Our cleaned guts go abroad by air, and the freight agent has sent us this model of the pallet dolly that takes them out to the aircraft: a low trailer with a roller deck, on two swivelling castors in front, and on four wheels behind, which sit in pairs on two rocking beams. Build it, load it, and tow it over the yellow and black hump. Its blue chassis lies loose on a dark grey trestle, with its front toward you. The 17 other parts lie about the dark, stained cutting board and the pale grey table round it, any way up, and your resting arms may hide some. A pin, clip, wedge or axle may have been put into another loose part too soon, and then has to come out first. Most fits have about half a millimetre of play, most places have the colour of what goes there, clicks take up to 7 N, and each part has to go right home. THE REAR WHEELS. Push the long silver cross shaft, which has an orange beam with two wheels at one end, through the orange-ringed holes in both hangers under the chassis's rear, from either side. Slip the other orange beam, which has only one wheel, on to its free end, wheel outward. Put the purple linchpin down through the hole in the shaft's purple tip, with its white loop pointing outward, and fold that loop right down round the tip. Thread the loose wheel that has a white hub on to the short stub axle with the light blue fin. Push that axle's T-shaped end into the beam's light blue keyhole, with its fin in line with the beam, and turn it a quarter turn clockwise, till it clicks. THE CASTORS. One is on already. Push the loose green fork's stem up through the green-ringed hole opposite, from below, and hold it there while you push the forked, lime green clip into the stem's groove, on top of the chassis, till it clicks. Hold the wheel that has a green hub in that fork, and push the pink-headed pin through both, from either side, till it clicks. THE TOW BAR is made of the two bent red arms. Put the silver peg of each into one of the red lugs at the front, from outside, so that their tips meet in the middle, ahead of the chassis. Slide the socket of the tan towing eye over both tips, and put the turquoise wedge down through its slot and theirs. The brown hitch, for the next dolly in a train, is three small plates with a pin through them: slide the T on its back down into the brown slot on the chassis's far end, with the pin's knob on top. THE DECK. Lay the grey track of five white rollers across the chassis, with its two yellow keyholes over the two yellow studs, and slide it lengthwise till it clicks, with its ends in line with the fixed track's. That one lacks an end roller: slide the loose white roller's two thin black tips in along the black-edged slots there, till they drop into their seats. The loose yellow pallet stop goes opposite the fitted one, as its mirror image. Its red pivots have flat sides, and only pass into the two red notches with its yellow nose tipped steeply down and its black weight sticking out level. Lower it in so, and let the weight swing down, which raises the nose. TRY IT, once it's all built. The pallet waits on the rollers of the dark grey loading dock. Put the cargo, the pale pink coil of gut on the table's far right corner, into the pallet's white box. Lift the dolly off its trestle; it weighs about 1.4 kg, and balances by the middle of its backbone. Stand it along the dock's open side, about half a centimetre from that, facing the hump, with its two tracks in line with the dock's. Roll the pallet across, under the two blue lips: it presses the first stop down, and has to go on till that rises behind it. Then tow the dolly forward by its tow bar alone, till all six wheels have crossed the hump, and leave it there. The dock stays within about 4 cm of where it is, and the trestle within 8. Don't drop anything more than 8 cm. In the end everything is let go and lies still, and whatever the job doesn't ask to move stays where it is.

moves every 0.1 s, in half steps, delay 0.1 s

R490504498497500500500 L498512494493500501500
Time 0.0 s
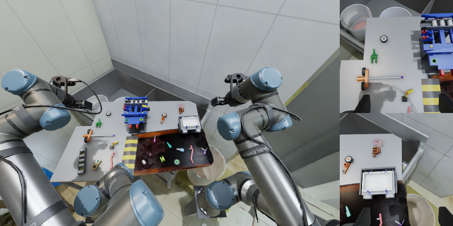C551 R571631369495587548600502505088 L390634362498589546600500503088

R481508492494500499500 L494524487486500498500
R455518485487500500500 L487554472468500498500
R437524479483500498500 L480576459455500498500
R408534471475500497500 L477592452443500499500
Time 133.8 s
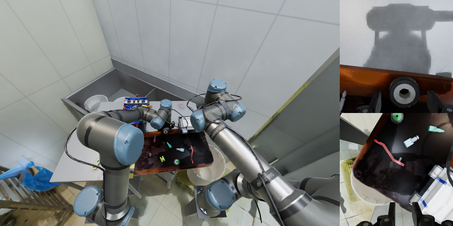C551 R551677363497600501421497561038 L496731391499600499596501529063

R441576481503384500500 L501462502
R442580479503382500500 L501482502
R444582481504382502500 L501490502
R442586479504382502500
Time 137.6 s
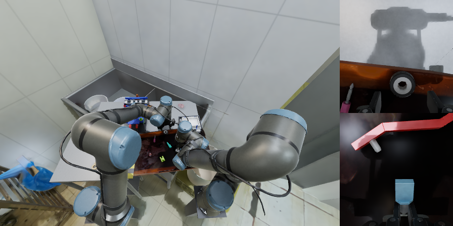C551 R520736354495600501470499405013 L496726391499600500596501529063

R498456501
R497442503
R497444503
R498460501
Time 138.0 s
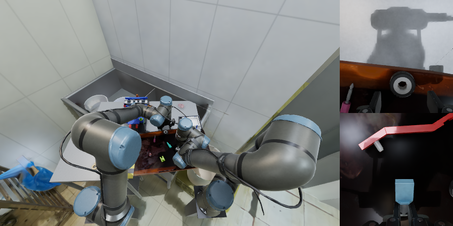C551 R520728355495600501470499405013 L496726391499600500596501529063

R500480500
R498492501
hold
hold
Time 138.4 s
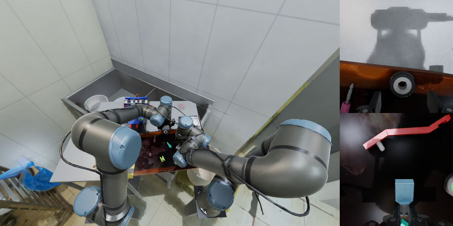C551 R520726354495600501470499405013 L496726391499600500596501529063

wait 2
R500488503500506500490 L491490505
R499476506501514502490 L482480509
R500462510502540506490 L458466524
R500454516502562512490 L439460533
R499450518500586516490 L442470534
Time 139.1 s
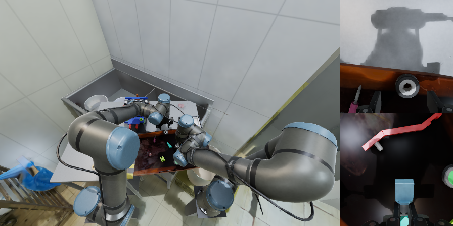C551 R520721356493600502456499410013 L491722394499600499596501529063

R499450518499598518490 L456486525
R500454516498606522490 L479498512
R499454518497606525490 L489500506
R501460517494606528490
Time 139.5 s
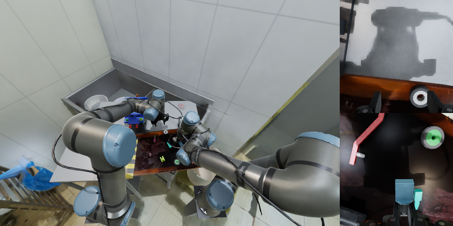C551 R519711359483598510409488461013 L484719398500600500596501529063

R500460516493606529490
R500464516491604530490
R500464516489604532490
R501466517486602534490 L503488497499502498500
